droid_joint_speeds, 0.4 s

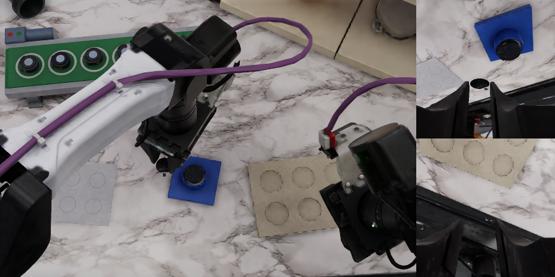R joints 32 64 49 -56 1 1, 171 -197 116, 27 17 -95, 52 -86 0, 43. L joints -38 118 97 -69 1 -10, 278 78 86, -1 0 -100, -48 -88 1, 23. Camera 23 18 853, 35 0 -94, 3 -100 1

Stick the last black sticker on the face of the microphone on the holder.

[0.00, 0.00, 0.00, 0.00, 0.00, 0.00, 0.49, -0.11, 0.15, 0.20, -0.05, 0.00, -0.04, 0.85]
